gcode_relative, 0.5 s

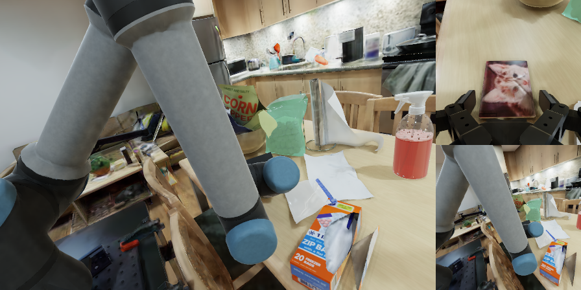R 536 130 22, 20 74 -64, 97 -26 0, 85. Camera 230 -385 460, 36 85 -38, 85 -46 -24

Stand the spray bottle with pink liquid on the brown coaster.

G91 G1 X6.4 Y-4.4 Z48.4 A-1.1 B0.2 C1.1 S85.0
